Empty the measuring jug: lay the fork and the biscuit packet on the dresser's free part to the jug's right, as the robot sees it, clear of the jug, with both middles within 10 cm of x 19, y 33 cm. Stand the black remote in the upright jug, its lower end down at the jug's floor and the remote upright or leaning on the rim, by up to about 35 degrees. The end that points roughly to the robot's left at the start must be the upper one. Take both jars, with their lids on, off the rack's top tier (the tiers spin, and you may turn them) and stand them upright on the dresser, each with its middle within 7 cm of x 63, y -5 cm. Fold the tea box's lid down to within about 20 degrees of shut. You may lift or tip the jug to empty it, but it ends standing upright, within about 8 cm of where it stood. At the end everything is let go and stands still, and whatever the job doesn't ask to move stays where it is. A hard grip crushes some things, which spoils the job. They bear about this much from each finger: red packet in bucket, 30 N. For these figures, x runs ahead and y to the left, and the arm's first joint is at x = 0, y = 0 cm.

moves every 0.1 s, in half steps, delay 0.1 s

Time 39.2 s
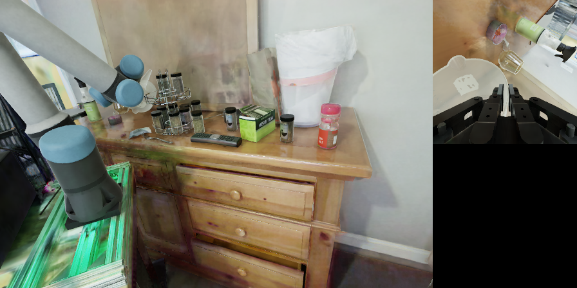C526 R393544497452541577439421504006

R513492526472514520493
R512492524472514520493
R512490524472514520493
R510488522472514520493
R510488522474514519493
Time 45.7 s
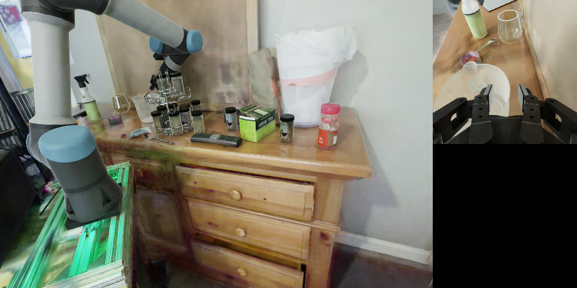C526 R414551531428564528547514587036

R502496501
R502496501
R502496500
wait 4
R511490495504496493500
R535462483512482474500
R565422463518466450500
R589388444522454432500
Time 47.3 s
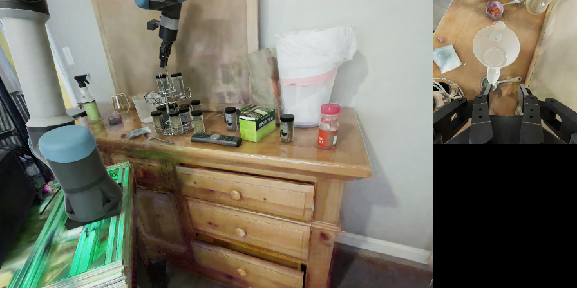C526 R436522516463591519507482598036

hold
hold
hold
R507502486499494494500
R529498451499482480500
R558492403494464462500
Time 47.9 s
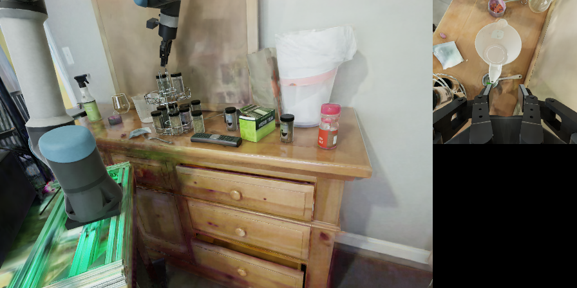C526 R438522513467593517502483598036

R577484367489452449500
R582478351484448446500
R571476364482456455500
R548482405486470470500
R522492455493486487500
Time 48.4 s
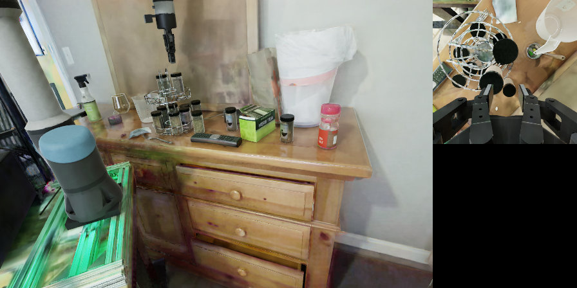C526 R453517487496600502467497594036

R505500486
hold
R500504498
R500504498
R500504498
hold
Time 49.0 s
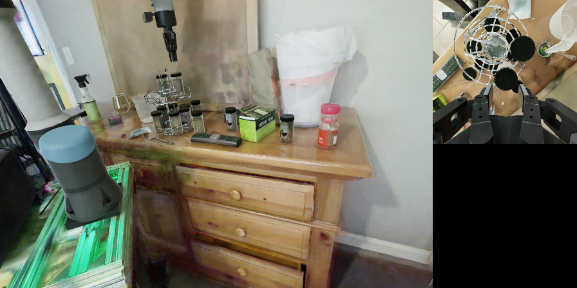C526 R455517483500600500463500593036

hold
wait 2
R498508500500500500520
R498516500500500500520
R498524500500500500520
R498526500500500500508
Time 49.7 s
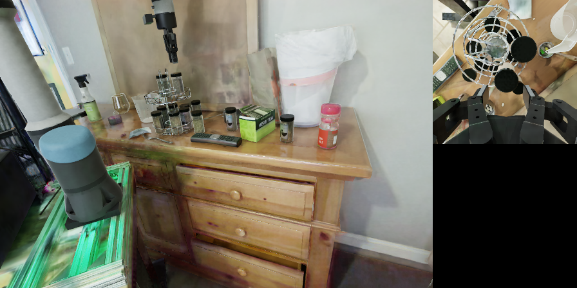C526 R455519483500600500463500593052

R498526500
R498526500
R499526502
R499526502
R499526502
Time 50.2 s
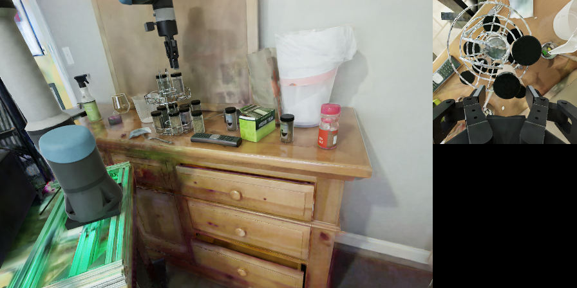C526 R455525483500600500463500593056

R499528502
R499528502
R499528502
R499528502
R499528502
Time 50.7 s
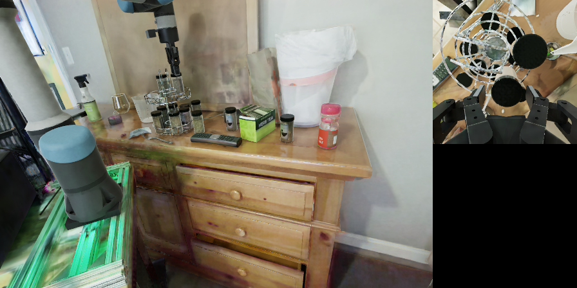C526 R454531483500600500463500593056

R499522502
R499518502
R499510502
R499506502
hold
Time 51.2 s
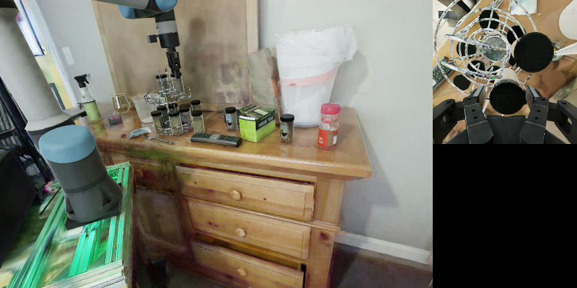C526 R454534483500600500463500593056

hold
R499500502500500500460
R499500502500500500460
R500492500500500500460
R500484500500500500460
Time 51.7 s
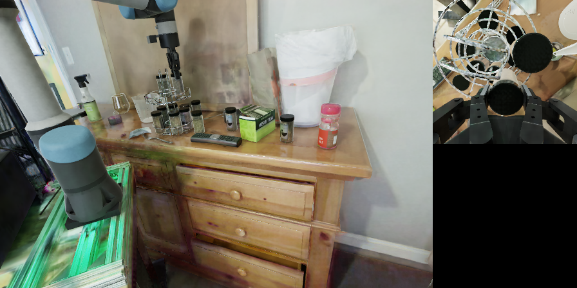C526 R454534483500600500463500593041

R500476500500500500460
R500474502500500500460
R502472500
R500470500
R500470500
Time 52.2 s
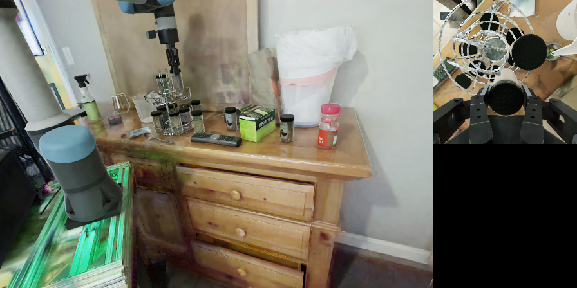C526 R454530483499600500463500593041

R502468501
R502470500
R502468500
R500478500
R502486500
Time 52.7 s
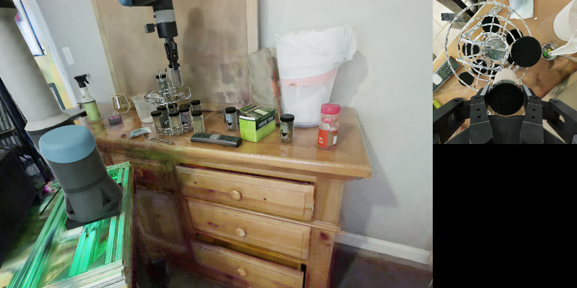C526 R454524483499600500463500593041

R502494500
R502494500
R502494500
R502494500
hold
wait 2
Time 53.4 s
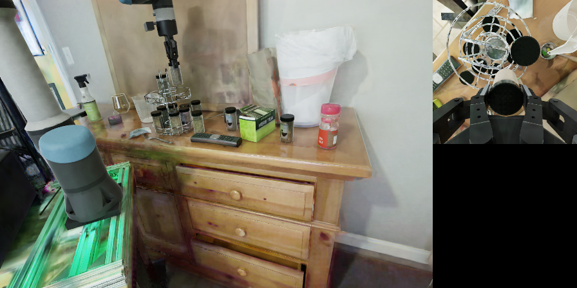C526 R454524483499600500463500593041

hold
R517498496500504498490
R566492485500516494490
R636482465499534490490
R702474436500550485490
R747470400497562482490
R769468359497570480490
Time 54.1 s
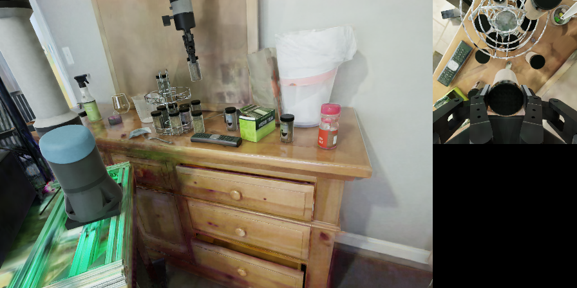C526 R480520475506600499485502599041

R678480397497548486490
R671480371497548486490
R678478339496554484490
R657480357497548488490
R630482355497544488490
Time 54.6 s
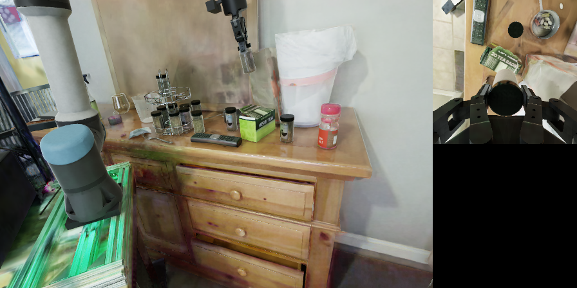C526 R526514444517598491530503595041

R614484349495540489490
R629482318495548487490
R577490381496530493490
R534498446499514496490
R509502485
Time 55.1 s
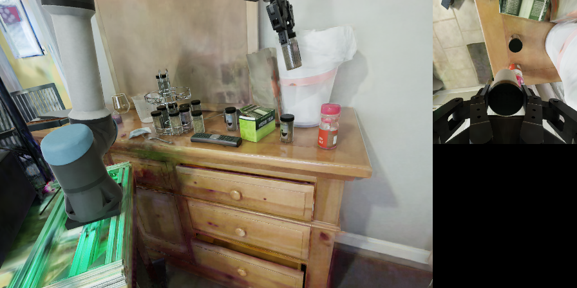C526 R549510413521596483556502583041

R502504500
hold
hold
R520570491504502509490
R549720467519504526490
R544704470517502525490
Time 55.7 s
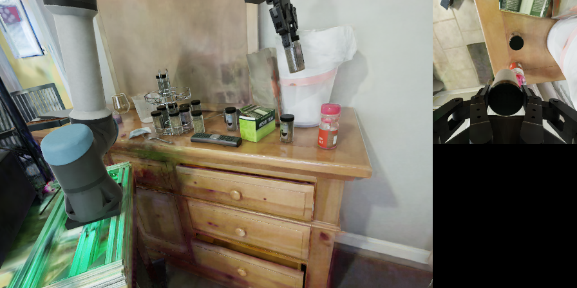C526 R553523411516598486557502582041

R532762457526504528490
R511710464521504524490
R504680468518506520490
R498550492506502507490
R498504500
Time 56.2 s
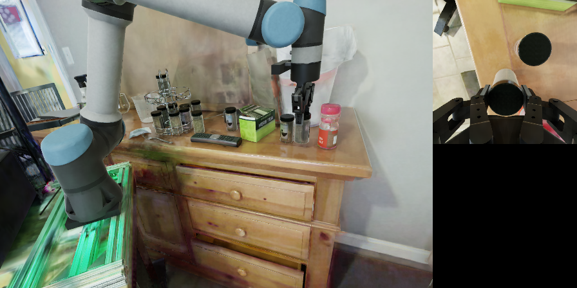C526 R557563404500600500559500580041

hold
hold
hold
R498510500
R498518500
R498524500
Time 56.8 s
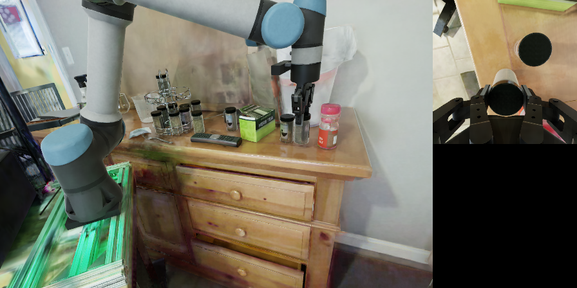C526 R557565404500600500559500581041

R500526500
R500522500
R500518500
R498514500
R498514500
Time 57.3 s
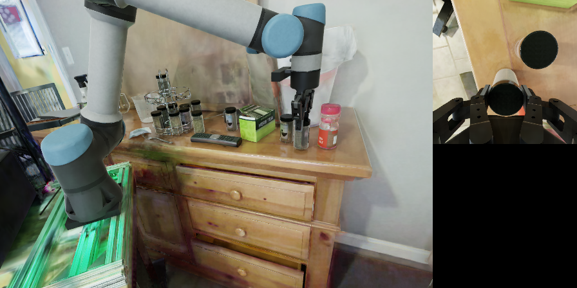C526 R557569404500600500559500581041

R498510500
R498506500
R498504500500500500515
R500504500500500500515
R500494500500500500515
